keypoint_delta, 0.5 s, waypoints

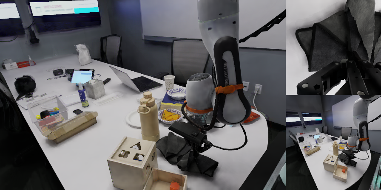R 170 556 574, 0 100 0, -66 0 75, 6. Camera 604, -4 42 91, 100 10 0

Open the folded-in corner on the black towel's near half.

R499503502497500505505500496
